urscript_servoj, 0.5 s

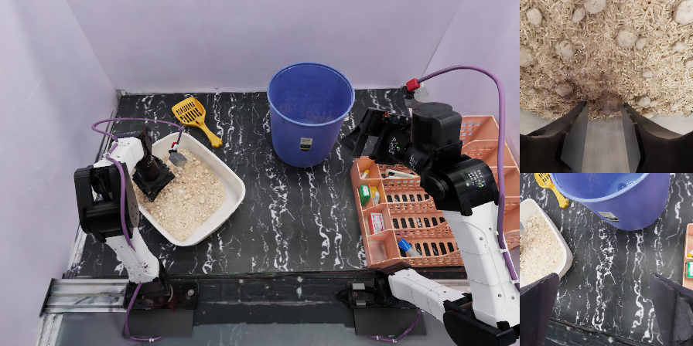R joints 19 60 88 -57 -2 25, 250 -194 375, 82 31 -48, 13 -92 -38, 86. L joints 9 104 69 -53 1 54, 298 375 40, 3 -2 -100, -71 -70 -1, 30. Camera -182 27 972, 51 1 -86, 0 -100 -1
servoj([0.3277, 1.0456, 1.5334, -0.9904, -0.0370, 0.4445]) # right
rq_move(0) # right
servoj([0.1541, 1.8131, 1.2030, -0.9324, 0.0191, 0.9433]) # left
rq_move(165) # left

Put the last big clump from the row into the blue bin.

servoj([0.1523, 1.8247, 1.1884, -0.9247, 0.0239, 0.9414]) # left
rq_move(255) # left
